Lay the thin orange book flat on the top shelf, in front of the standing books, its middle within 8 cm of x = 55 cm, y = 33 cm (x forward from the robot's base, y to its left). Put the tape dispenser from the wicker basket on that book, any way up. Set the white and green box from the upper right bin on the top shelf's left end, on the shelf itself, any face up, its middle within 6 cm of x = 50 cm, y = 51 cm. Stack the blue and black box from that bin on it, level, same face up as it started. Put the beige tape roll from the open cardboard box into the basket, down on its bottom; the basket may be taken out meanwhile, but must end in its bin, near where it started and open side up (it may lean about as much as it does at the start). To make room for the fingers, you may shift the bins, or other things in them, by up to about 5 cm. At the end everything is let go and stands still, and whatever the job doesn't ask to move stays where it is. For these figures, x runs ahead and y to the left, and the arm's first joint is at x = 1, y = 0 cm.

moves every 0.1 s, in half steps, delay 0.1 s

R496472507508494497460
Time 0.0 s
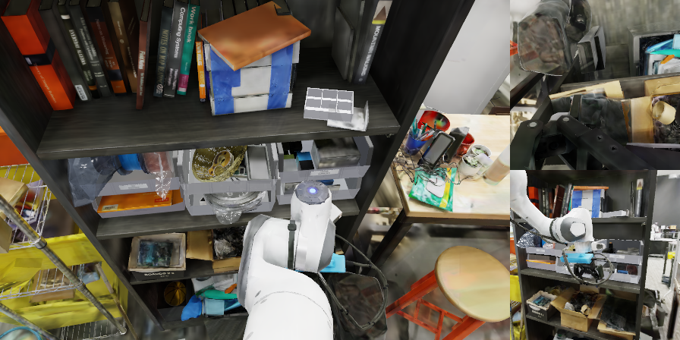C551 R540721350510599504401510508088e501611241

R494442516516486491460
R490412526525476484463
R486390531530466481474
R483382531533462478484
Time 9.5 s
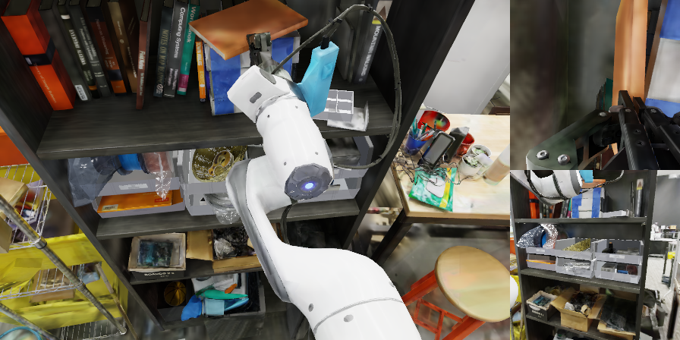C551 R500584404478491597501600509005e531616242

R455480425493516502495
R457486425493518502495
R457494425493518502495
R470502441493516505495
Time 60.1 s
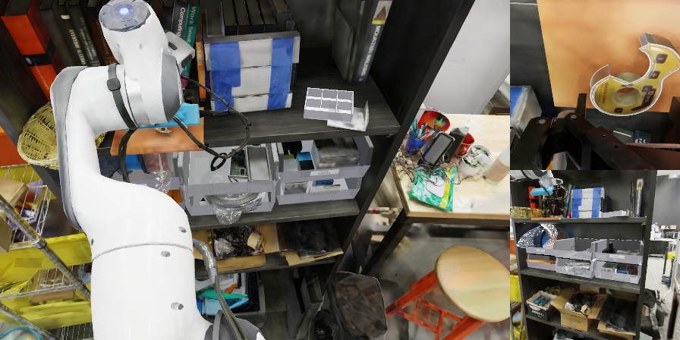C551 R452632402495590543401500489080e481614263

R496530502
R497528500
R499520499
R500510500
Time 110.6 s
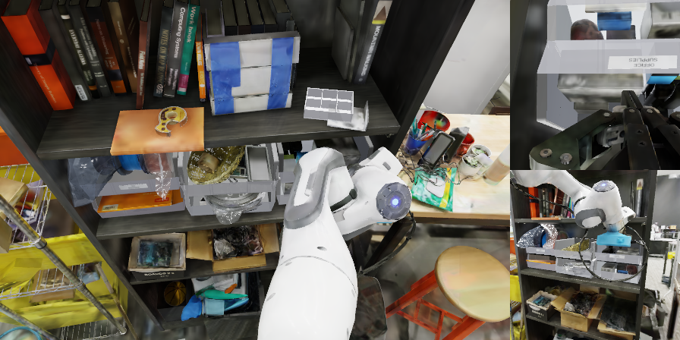C551 R564677396501567575400500501000e505610252

hold
R498498496
R498498496
R498498496
R498498496
R498498496
R498498496
R498498496
R498498496
R498498496
R497500497
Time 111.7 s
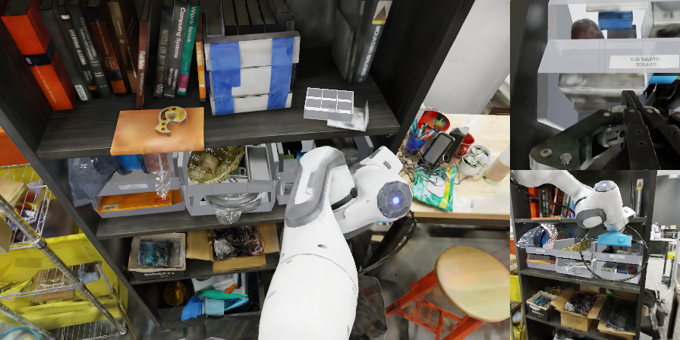C551 R564677397501567574400500501000e505610253

hold
R500502497
R500504497
R500504497
R500504497
R506516524499498499500
R513530549500496497500
R518534561501494499500
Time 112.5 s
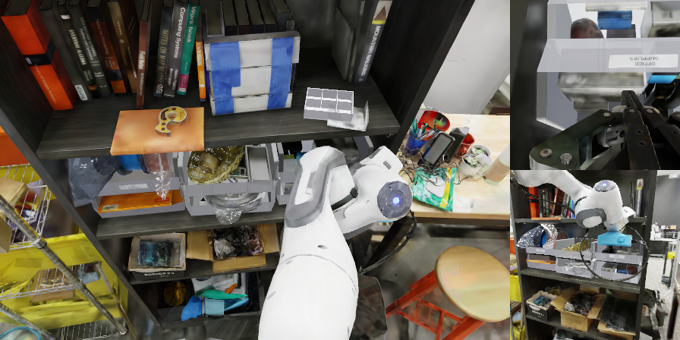C551 R564677397500567574400500501000e505610253

R526542585505492497500
R530544602508492497500
R529534588507494498500
R523532577507496498500
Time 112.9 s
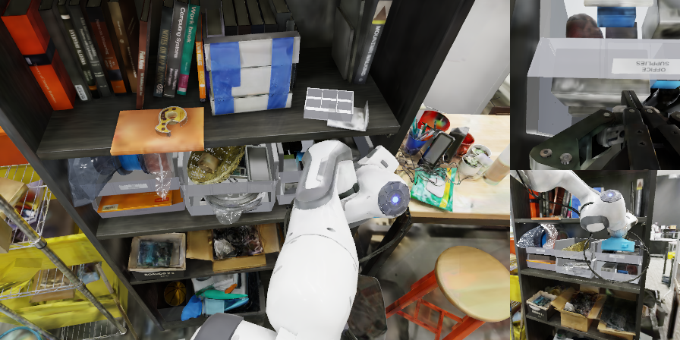C551 R565683404497565576400500496000e508611261

R518530564508496500500
R513528557510498501500
R513528554508498500500
R512524559510498498500
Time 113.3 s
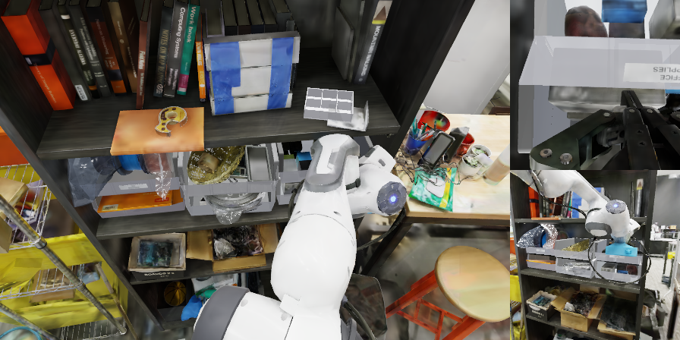C551 R566687411495562578400500494000e510612269

R511518566510498498500
R510516570511498499500
R507514573511498499500
R501514559510498501500
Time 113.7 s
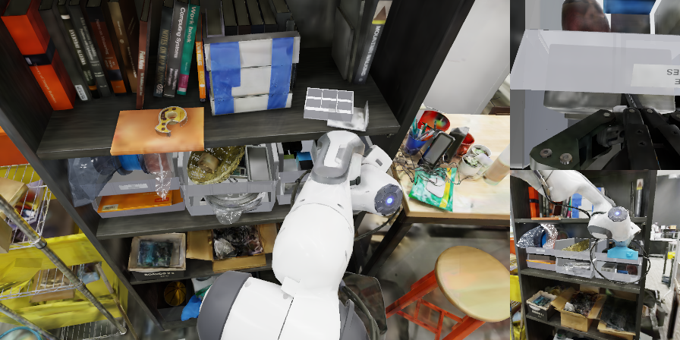C551 R565690417493557582400500492000e511613276

R493516547
R480518517496500502500
R470516492486502501500
R464516474479504500500
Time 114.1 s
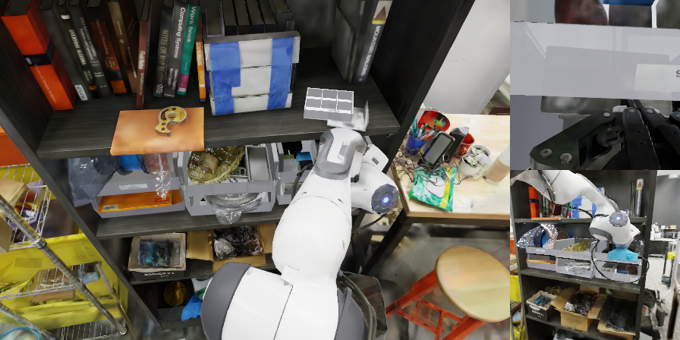C551 R564691421491555583401499490000e511614279

R461518457473506500500
R468514445477508498500
R478512440480508498500
R488512436484510499500
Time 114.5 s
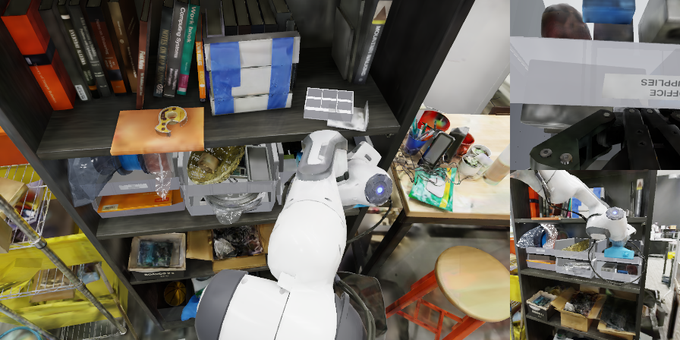C551 R559693418491564577401499489000e510614277

R493518432484510499500
R496528427484510499500
R498536421484508499500
R499542416483508498500
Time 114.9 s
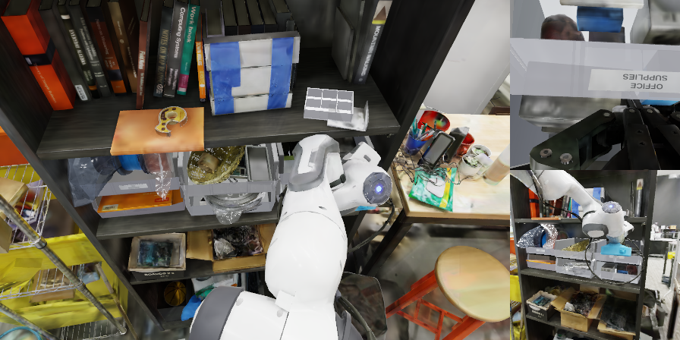C551 R557691412492567574401499490000e509612270

R501548412482508500500
R503554412479508500500
R506558415479508500500
R506534449484508499500
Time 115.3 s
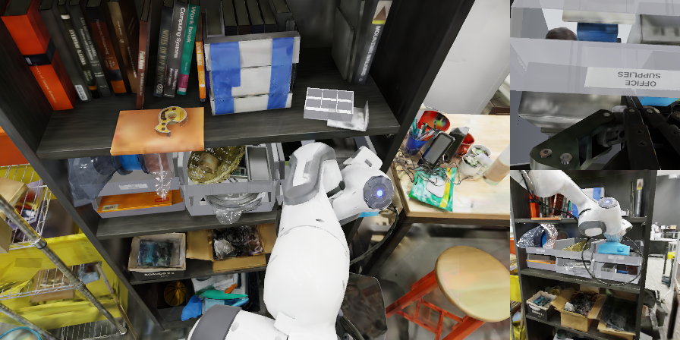C551 R557690404494570571400501491000e508611263

R507510483492506500500
R501484484496506502500
R497458479500504503500
R479444460497502503540
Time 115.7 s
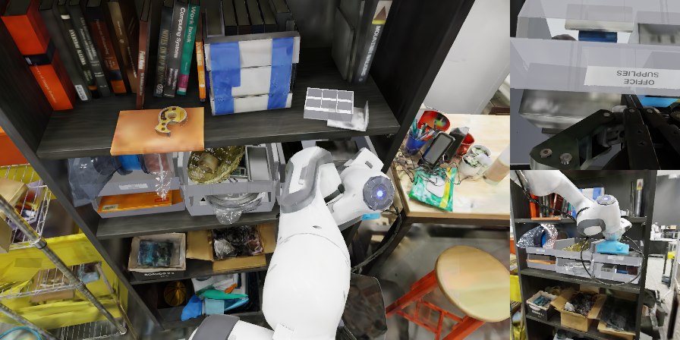C551 R557689402495572570400501492000e507611260

R463436443495500503540
R457456446493502502540
R461476457493502502540
R469496472493504502537
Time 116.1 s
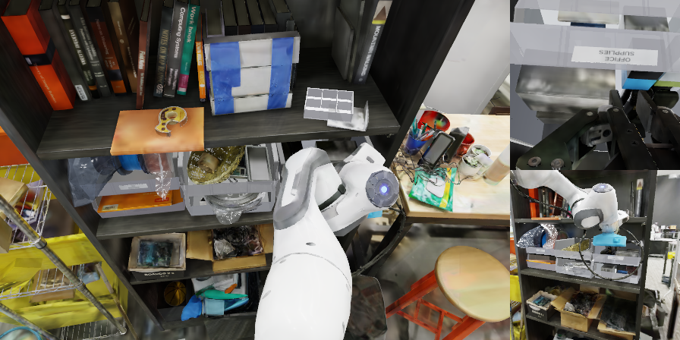C551 R553681397493572569401501490027e505610252

R478508483492504500528
R482512490492506500518
R485512492492506500509
R487508494493506499500
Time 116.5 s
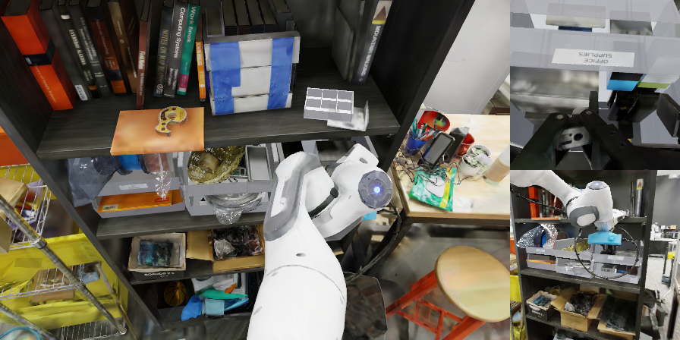C551 R549681394493574567401500489060e503610249

R493504493494506500500
R498502493497506500500
R502500494497506500500
R504500493497506500500
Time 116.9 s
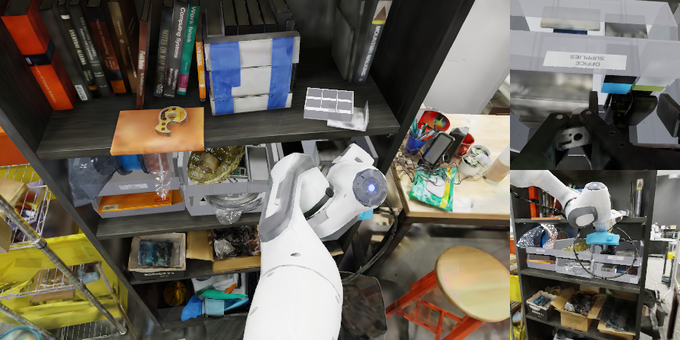C551 R547682394493575566401500489060e502610248

R504500496497506500500
R504500496497506500500
R503500497
hold
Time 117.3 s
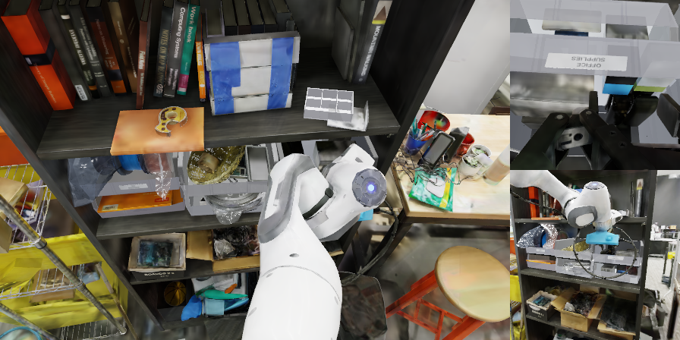C551 R547682394494575566400500490060e502610248

hold
hold
hold
hold
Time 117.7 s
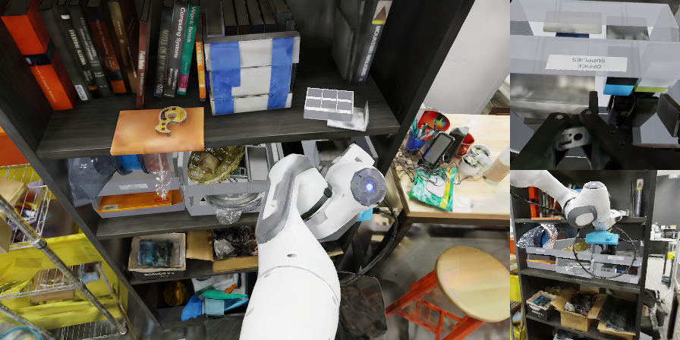C551 R547682393494576565400500491060e502610248

R498520517500500500493
R495540533501500501493
R492548554504500501495
R493550571510502501500
R493544580513500498500
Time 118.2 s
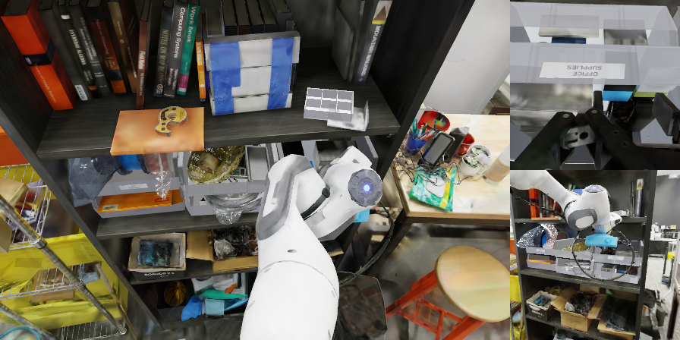C551 R546686395493576565400498492053e502610251

R498538581512500495500
R502530576512500495500
R501536568508500497500
R506536562507500495500
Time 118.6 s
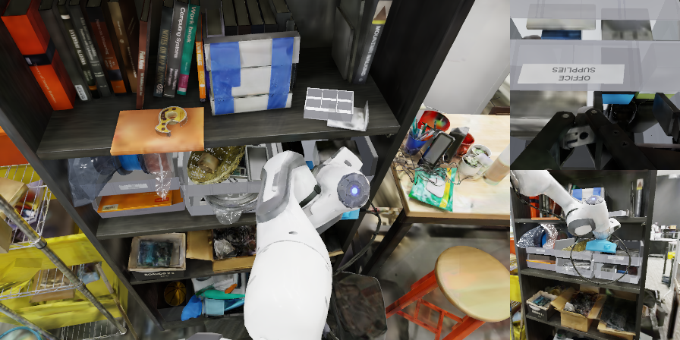C551 R544690402494573569400498493053e504610258

R509532559504502496500
R510526549500500494500
R508524542495500493500
R508518534497500495500
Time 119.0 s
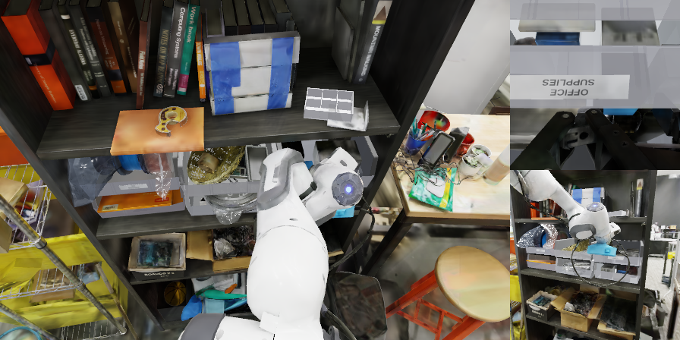C551 R543695406494573569400497494053e505611263

R507514528
R507510525500500497460
R506508524500500497460
R506508524500500497460
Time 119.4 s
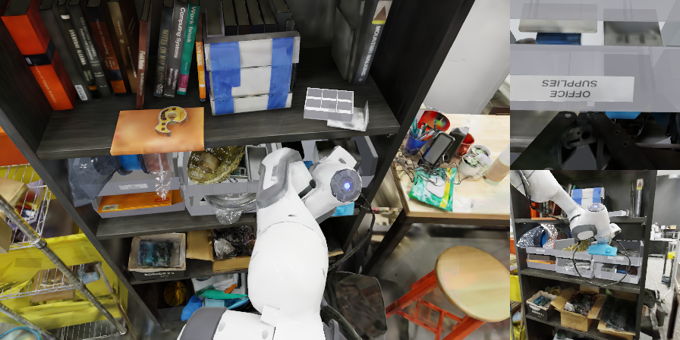C551 R543696408495574567400499493045e505611265

R507508522500502497460
R505510521500502497464
R504510517500502497464
R503510511499500499464
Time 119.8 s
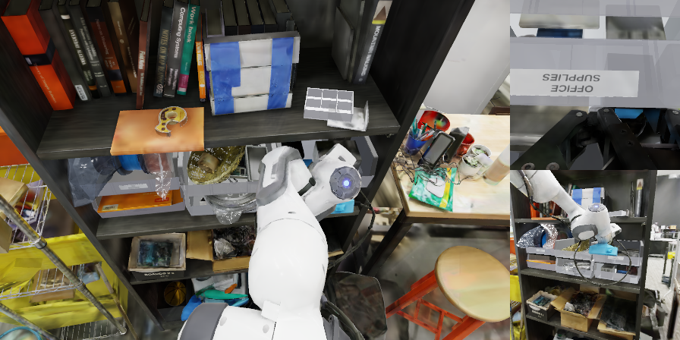C551 R544696409495574567400499493036e506611267

R503508505
R503508500
R503508497
R501508496
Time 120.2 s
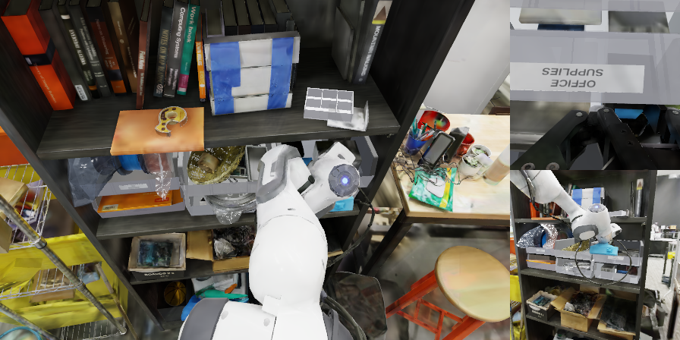C551 R544696411496574568400500493036e506611268

R501492490504500501490
R501474484510500501490
R503458481516500501490
R503440479520498499490
R499432480520496499490
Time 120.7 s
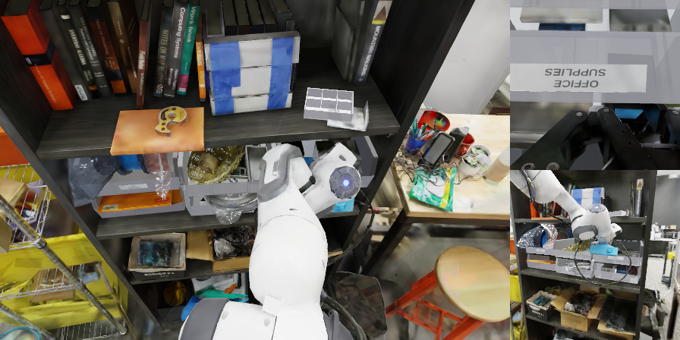C551 R545695411496572569400499495036e506611268

R495430479517492499490
R492444479514492499490
R490458481510494501490
R489472482507494501490
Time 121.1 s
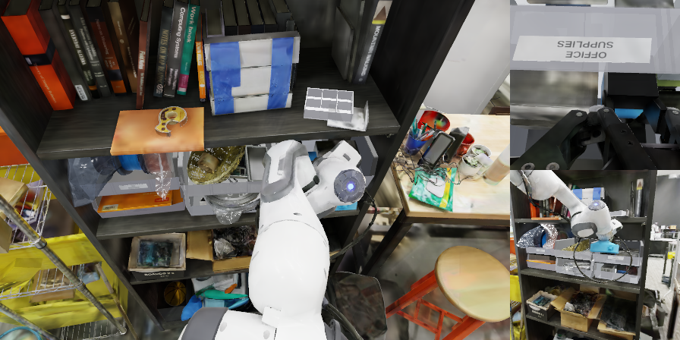C551 R546689411496568573400500494036e506611265

R489478482506494500490
R489478482506494500490
R489478482506494500490
R489480482504494501490
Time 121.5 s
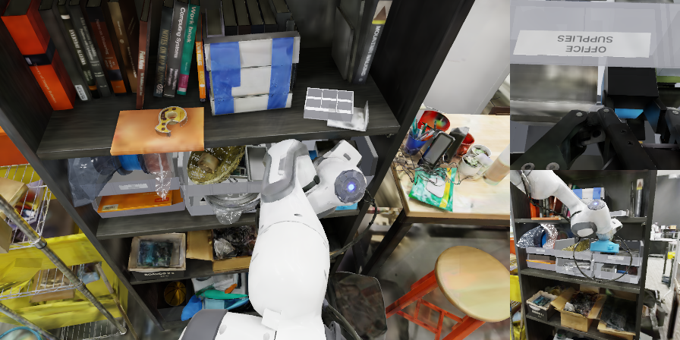C551 R546688411496567574400500494036e506611264

R491486484
R494494486
R497500492
R497504497
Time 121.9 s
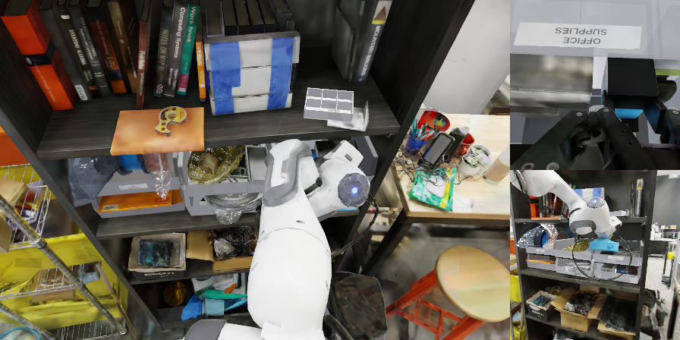C551 R545685409494566575400500492036e505611261

R499504501
R502504504
R503502505
R503502505
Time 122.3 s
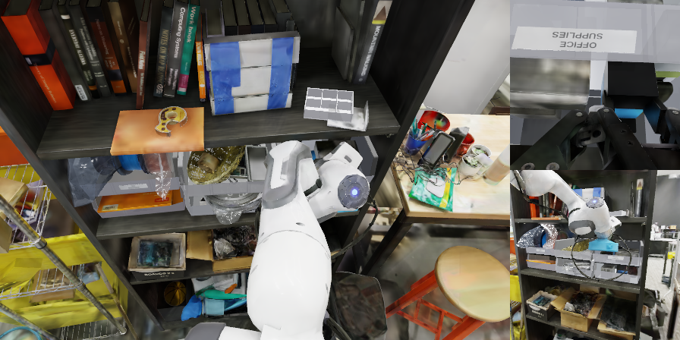C551 R544686408493566575400500491036e505610260

R503502505
R503502505
R503502505
R503502505
R503502505
R503500505
R503498505
R503496505
R503496505
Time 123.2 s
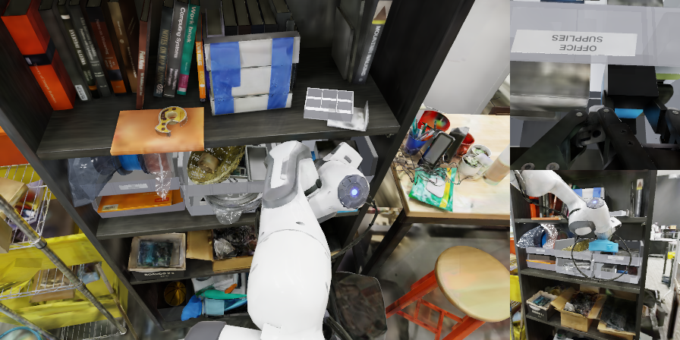C551 R544686408493566575400500491036e505610261

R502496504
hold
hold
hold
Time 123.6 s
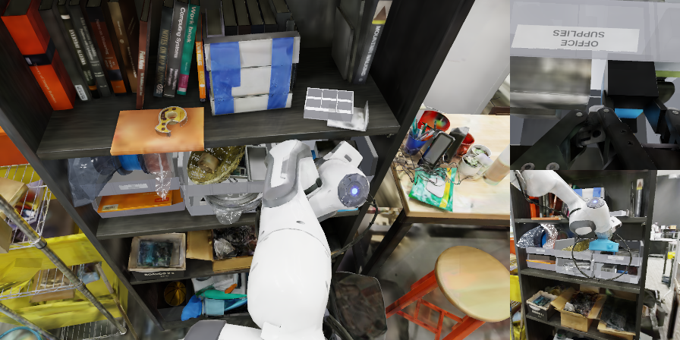C551 R544686409493566575400500491036e505610261

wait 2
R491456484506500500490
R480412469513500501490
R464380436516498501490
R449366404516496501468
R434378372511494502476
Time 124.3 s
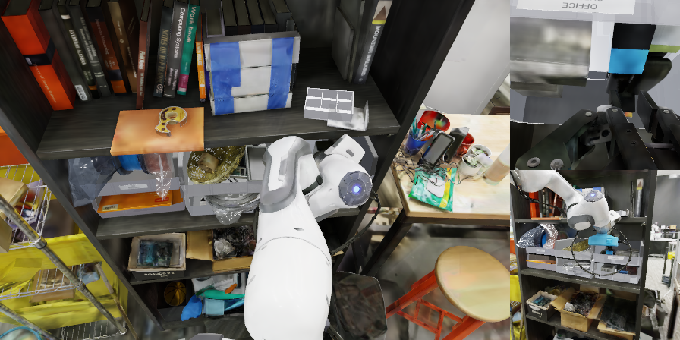C551 R544677409494562578400501491024e505610257

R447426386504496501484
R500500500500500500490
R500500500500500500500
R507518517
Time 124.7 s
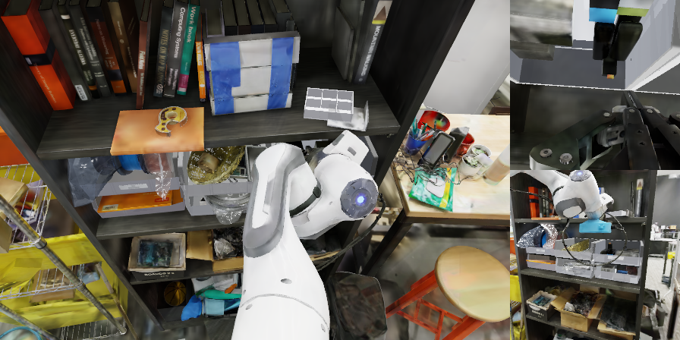C551 R538659398492556582401502489000e501611240

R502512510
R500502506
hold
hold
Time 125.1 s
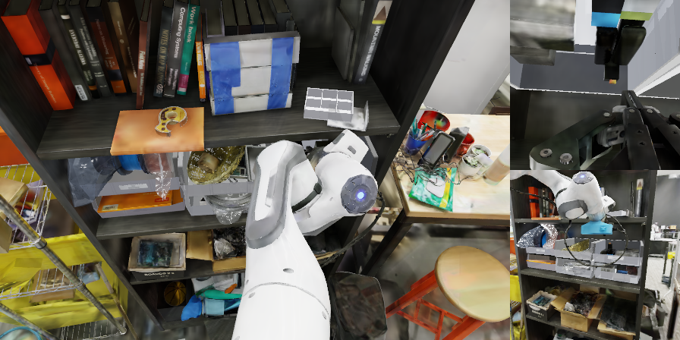C551 R539661400492557581401501489000e501611242

hold
hold
hold
R507532501492500500540
R514560502484500499540
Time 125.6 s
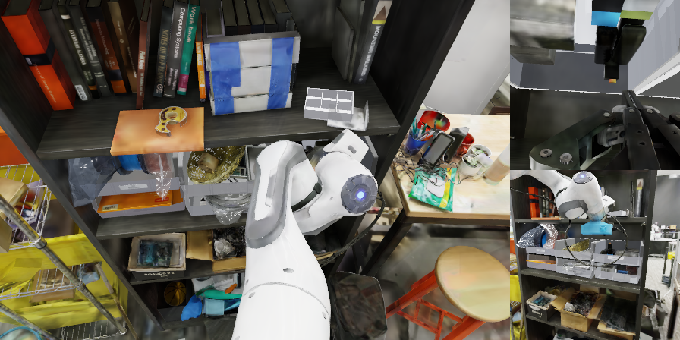C551 R539661400492557581401501489001e501611243

R516562501483500501540
R520568499479502500540
R521564495477502501537
R521556492477502501528
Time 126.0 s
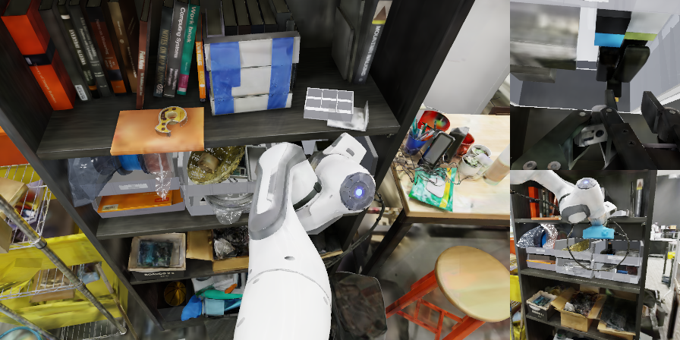C551 R540669401492562578401502489032e502611246

R517546493479502503518
R511528494485502502509
R508524494487502502500
R507520493487502502500
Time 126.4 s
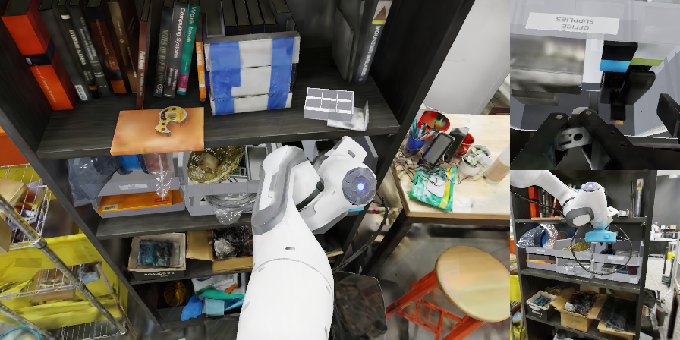C551 R543676400493569572401502489060e502610250

R505522491487500502500
R506520490487502502500
R508520491487502502500
R508520491487502502500
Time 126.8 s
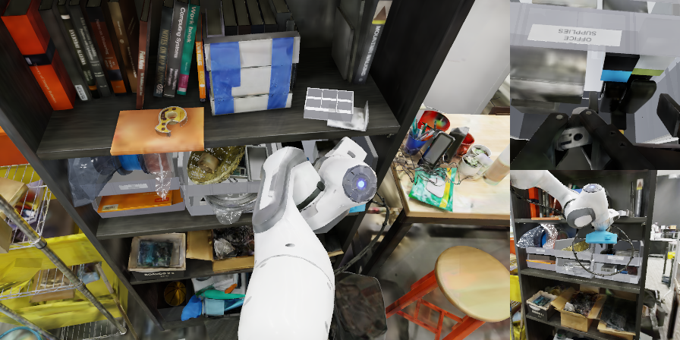C551 R544679400493571570401502488060e502610251

R507518493487502502500
R504514493489502503500
R502508494492502503500
R502504494493502502500
